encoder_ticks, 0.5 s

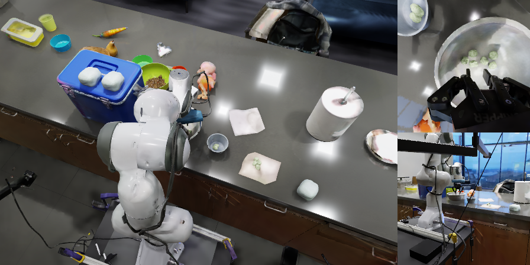R joints 11 4 -1 -136 1 140 -20, 498 91 66, 0 1 -100, -48 87 1, 36. Camera -138 -203 1141, 49 16 -86, 32 -95 0
2170,2091,2042,504,2063,3644,1820,36

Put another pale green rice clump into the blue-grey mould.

2172,2098,2043,512,2052,3641,1847,36
